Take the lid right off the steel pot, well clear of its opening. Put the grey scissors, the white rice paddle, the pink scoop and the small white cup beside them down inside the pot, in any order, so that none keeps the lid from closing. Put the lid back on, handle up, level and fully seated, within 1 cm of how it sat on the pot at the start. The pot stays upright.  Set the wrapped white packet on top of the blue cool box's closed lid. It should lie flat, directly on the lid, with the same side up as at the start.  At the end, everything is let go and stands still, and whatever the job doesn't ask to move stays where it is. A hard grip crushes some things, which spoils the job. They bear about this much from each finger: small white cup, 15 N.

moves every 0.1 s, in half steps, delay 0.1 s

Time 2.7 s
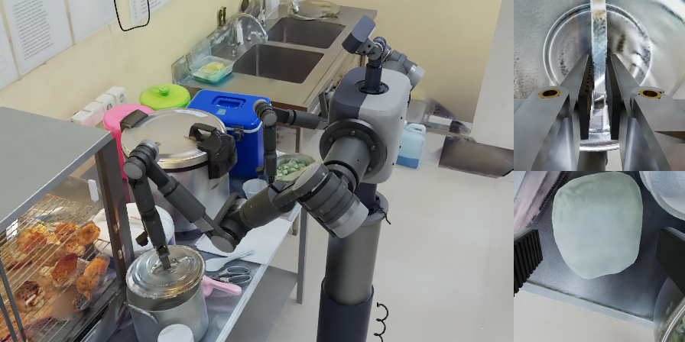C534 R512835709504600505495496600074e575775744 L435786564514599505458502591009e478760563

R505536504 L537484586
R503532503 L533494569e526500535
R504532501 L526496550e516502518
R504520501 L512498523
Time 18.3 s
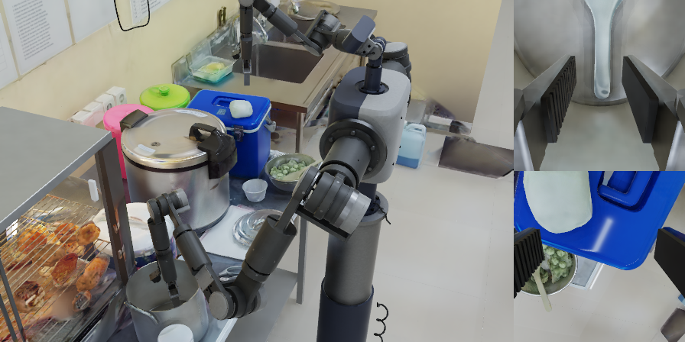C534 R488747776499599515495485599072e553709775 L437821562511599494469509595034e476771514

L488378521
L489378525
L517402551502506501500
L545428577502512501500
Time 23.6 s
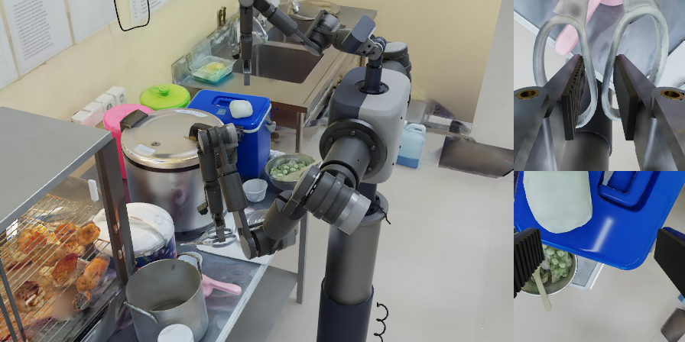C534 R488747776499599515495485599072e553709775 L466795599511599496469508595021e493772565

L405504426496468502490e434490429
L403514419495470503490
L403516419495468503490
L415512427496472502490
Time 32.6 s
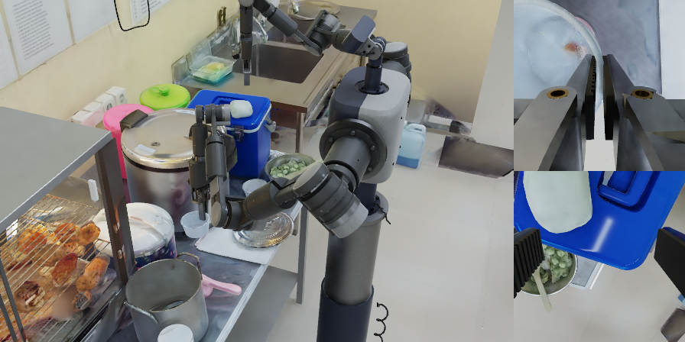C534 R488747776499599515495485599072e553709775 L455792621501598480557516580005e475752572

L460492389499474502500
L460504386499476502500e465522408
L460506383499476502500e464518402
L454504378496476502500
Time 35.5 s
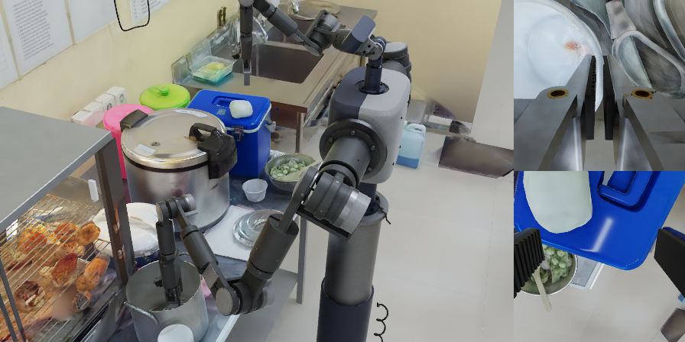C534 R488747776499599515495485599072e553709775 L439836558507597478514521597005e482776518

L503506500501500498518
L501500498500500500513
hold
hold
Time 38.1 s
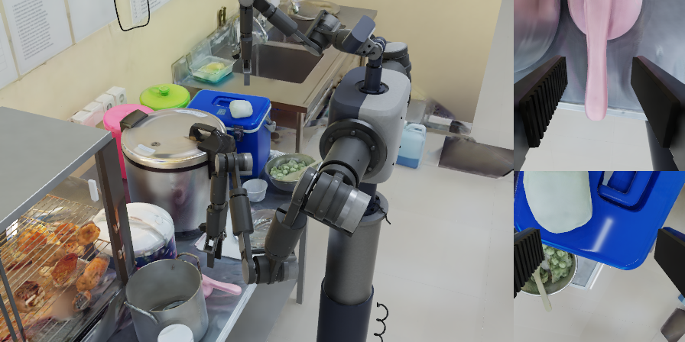C534 R488747776499599515495485599072e553709775 L464822597491598485535517592046e496782549

L496532486
L501508493
hold
hold
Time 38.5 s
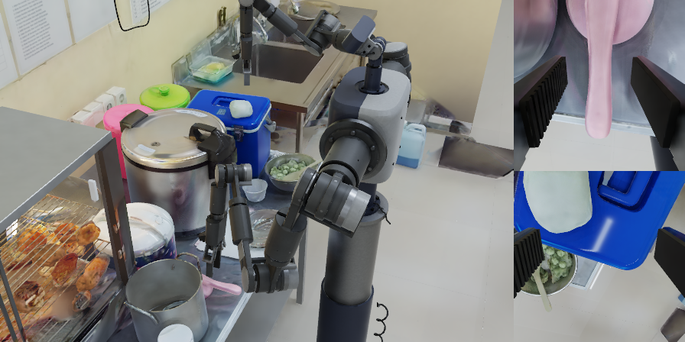C534 R488747776499599515495485599072e553709775 L463826595491598484535518592046e497783543

L515518492501502498500
L528534485501506498500
L525542482
L516546484
L507540488
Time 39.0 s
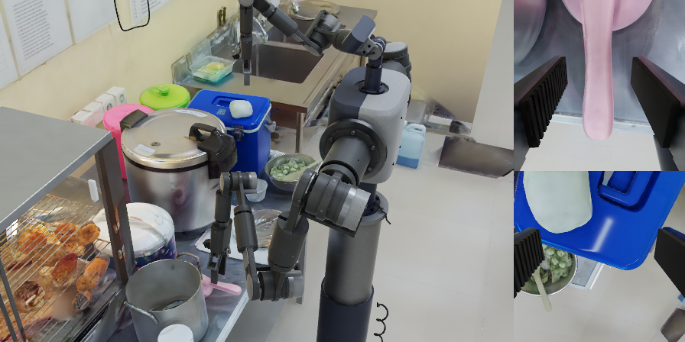C534 R488747776499599515495485599072e553709775 L467834593491599486537517591046e500786538

L501534490
L498530493
L498528493e519508493
L498516496500502500460e520508498
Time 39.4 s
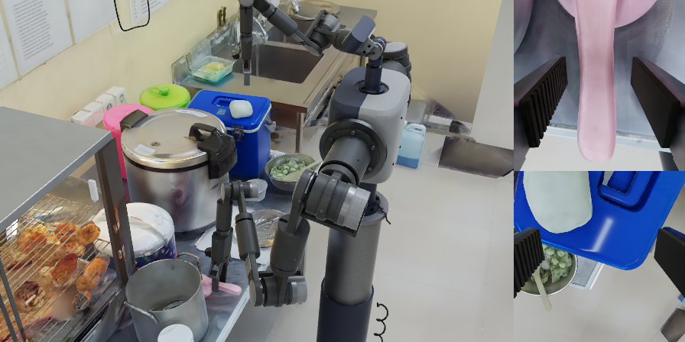C534 R488747776499599515495485599073e553709775 L467840591491598485538518591046e502787535

L503506500500500500460
L503500500500500500466
L502500501500500500477
L500500500500500500477
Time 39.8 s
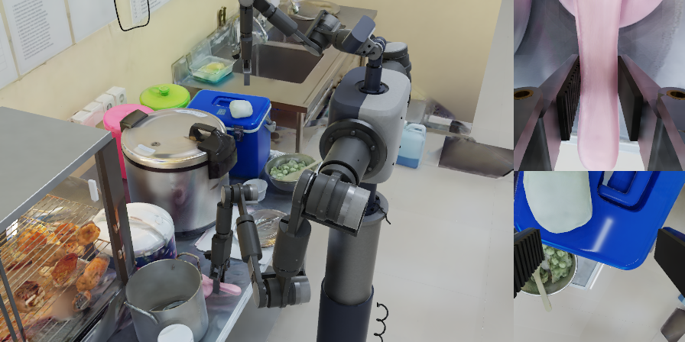C534 R488747776499599515495485599073e553709775 L467841591491598485538518591024e504788536

L500500500500500500477
L500480503
L498460506
L497432513
L497408519498502499490
L502394525498508496490
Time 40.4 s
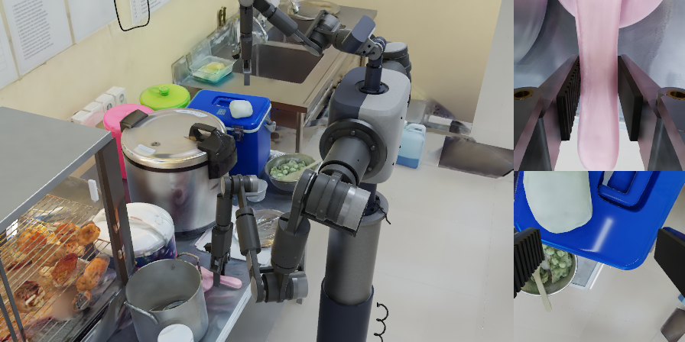C534 R488747776499599515495485599073e553709775 L468829592492598483539519590024e501785543

L507384532499510494490
L509382533499510494490
L507382535499510494490
L507382532501512493490e468440585
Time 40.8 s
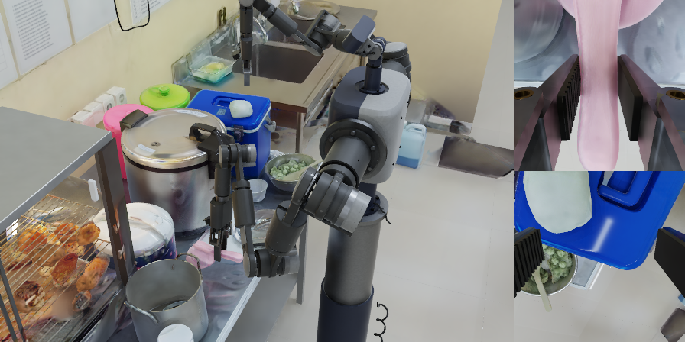C534 R488747776499599515495485599073e553709775 L470805597496598481546519587024e496777559

L501378527502514494490e460432576
L473394495504518493490
L452412467503524490490
L435454440503522490490
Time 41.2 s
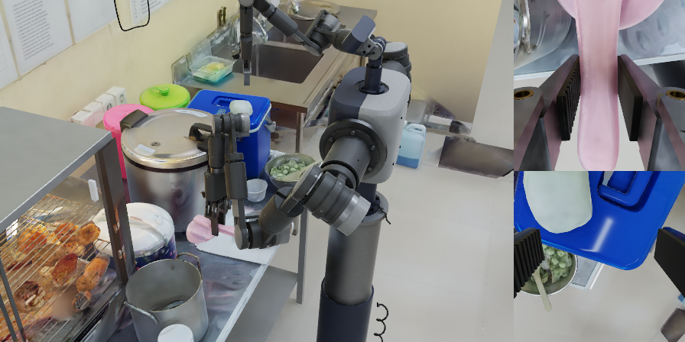C534 R488747776499599515495485599073e553709775 L468785597501598482559515580024e490767570

L414486415504524493490
L419506409505518494490
L423512412507516495490
L424514413505518494490
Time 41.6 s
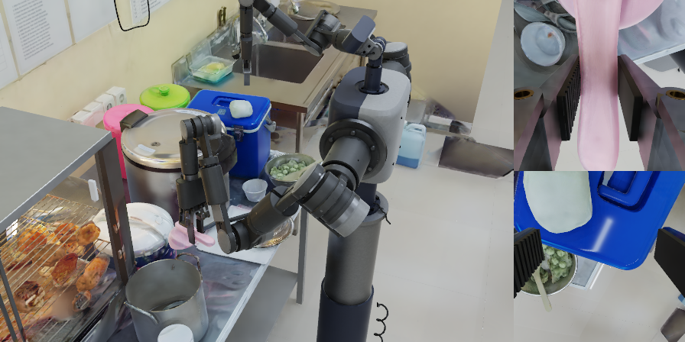C534 R488747776499599515495485599073e553709775 L450783579504599485575507566024e478764559

L418512408501518496490
L426510414498516496490
L435508422498514496490
L452506442500510497490
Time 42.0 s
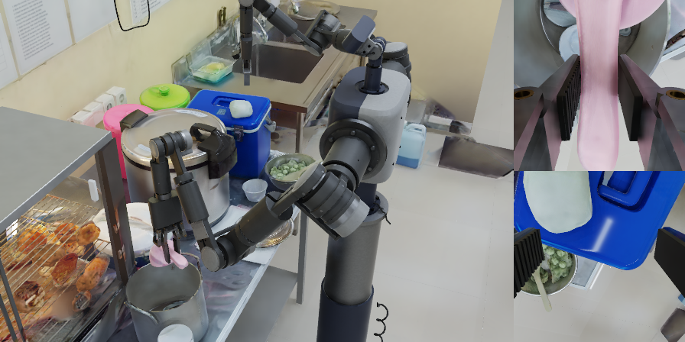C534 R488747776499599515495485599073e553709775 L437785564506599486583503556024e471763544

L466504456498506499490
L482502477
L494500492
hold
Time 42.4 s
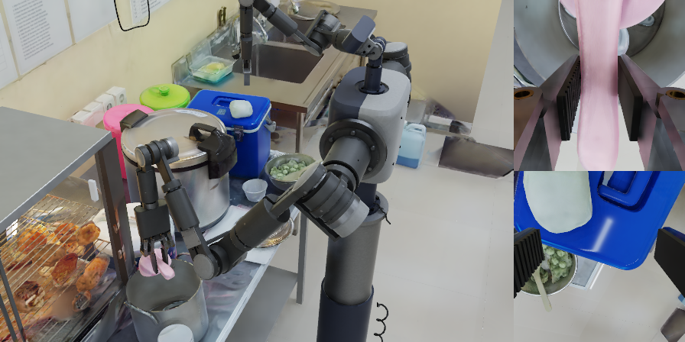C534 R488747776499599515495485599073e553709775 L431786557506599485585503552024e468762535

hold
L503530500
L507560498
L512582492
L512590492
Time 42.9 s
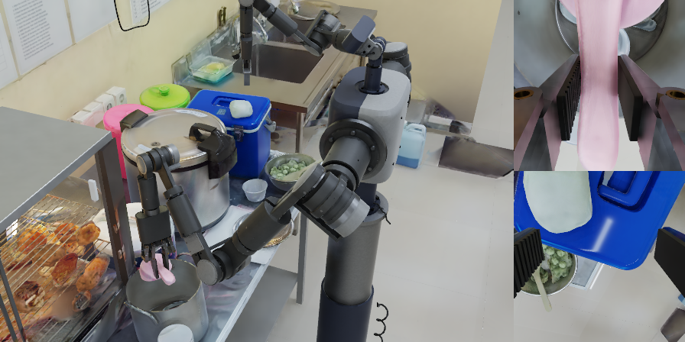C534 R488747776499599515495485599073e553709775 L431794557506599486585503553024e471765533

L514592493
L515594492498500496490
L515590492
L515586492e544534488
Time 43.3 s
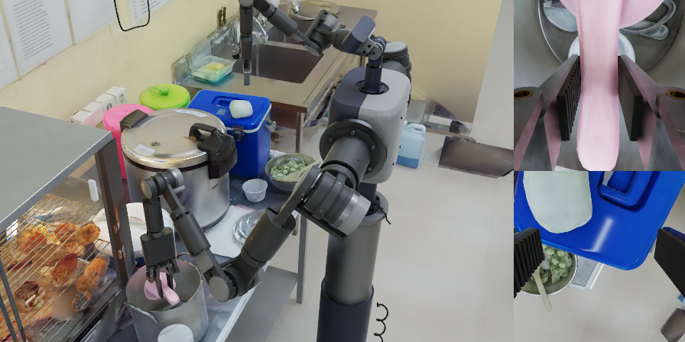C534 R488747776499599515495485599073e553709775 L433815556506599486585502553024e479774527

L511566493e538528495
L513550497
L508540496
L505534497
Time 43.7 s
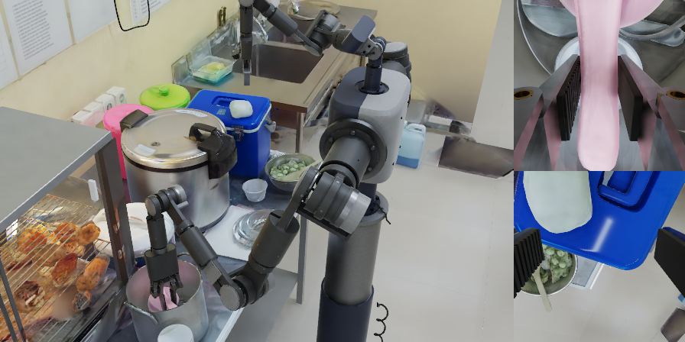C534 R488747776499599515495485599073e553709775 L434825556507599485585502552024e485778525

L504518498500500500521
L504506498500498500521
L500502500500500500520
L500500500500500500507
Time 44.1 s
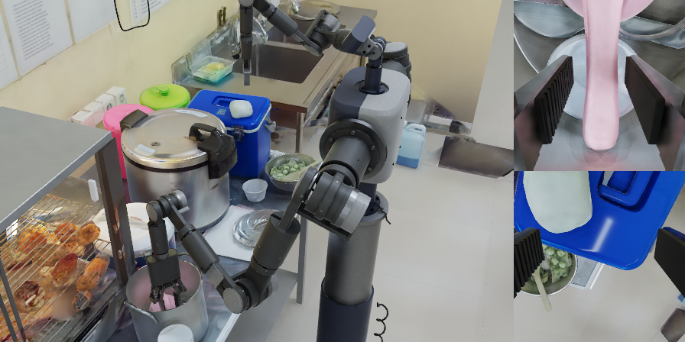C534 R488747776499599515495485599073e553709775 L435829555507599485585502553040e487779524

Le504502508
hold
hold
hold
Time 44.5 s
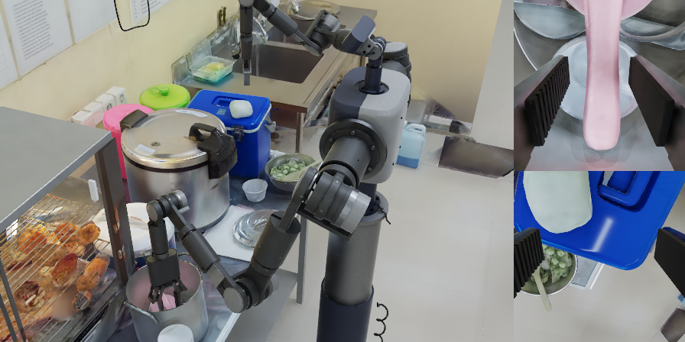C534 R488747776499599515495485599073e553709775 L434829555506599485585502553043e486779525

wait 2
L496468502
L493436502
L485406508
L485386508
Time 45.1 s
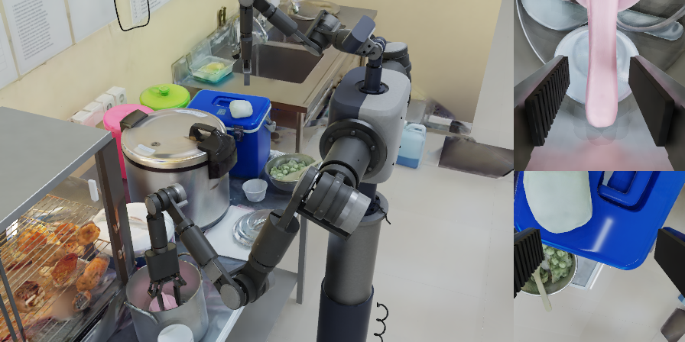C534 R488747776499599515495485599073e553709775 L435818555508598484585502552043e482776528

L486380523502498501488
L495384535502494501488
L522428570502474501492e493472599
L546468601502456501500e527490617
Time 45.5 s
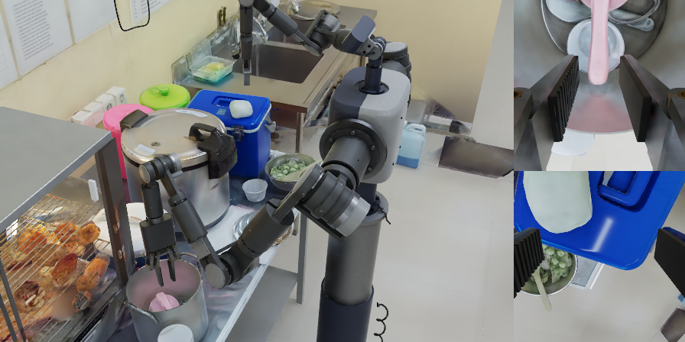C534 R488747776499599515495485599073e553709775 L435796562508598485578503562029e477768541

L563492615503456497500
L566500615503460497500
L567504616503458497500
L567506613503458497500
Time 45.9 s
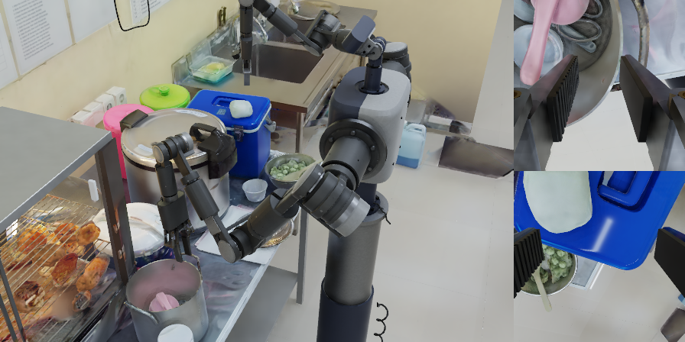C534 R488747776499599515495485599073e553709775 L446796582513598489556502583030e483767560

L567510610503460497500e548496561
L569514610503460497500e524502525
L564522601500466497500
L561528595500472497500
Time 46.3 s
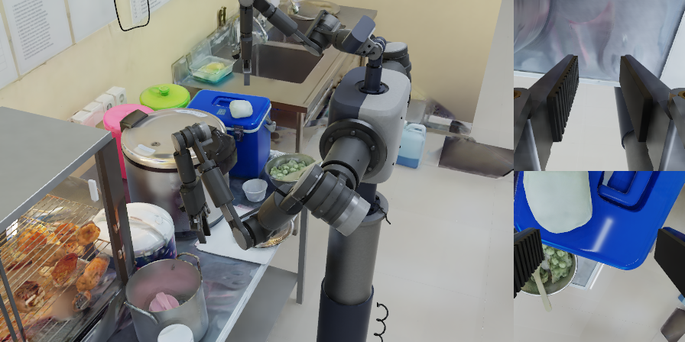C534 R488747776499599515495485599073e553709775 L461799608518598495522501598030e492767572

L564534595500472497500
L562540591498474499500
L562542591498474499500
L564542592498472499500e492496501
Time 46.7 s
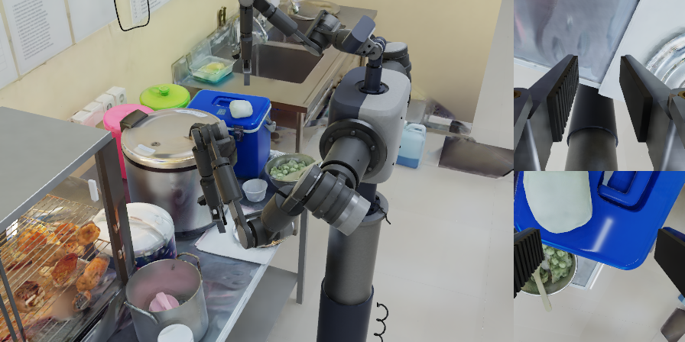C534 R488747776499599515495485599073e553709775 L474807629520598500499500600030e493768573

L562542591498472499500e487490503
L556540589500474500500
L558540590500474500500
L561540593498472499500e473466519
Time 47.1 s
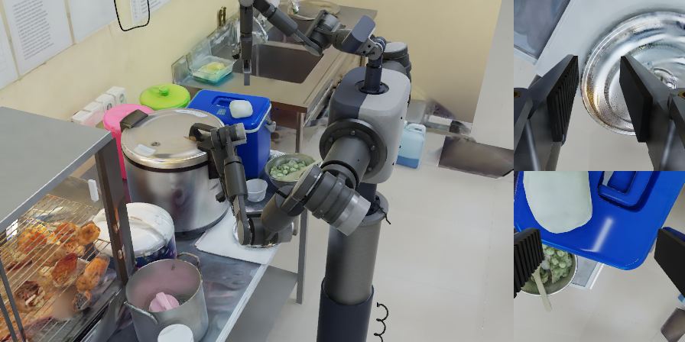C534 R488747776499599515495485599073e553709775 L486815647521598504479500598030e492766575

L551536579497476500500e468460523
L540532567497480503500
L527522552499486502500
L516514534499490502500
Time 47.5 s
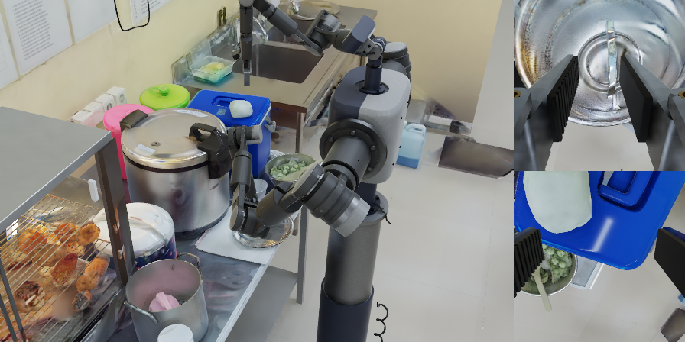C534 R488747776499599515495485599073e553709775 L498823664521598508461501592030e487759579

L504506517
L497500503
hold
hold
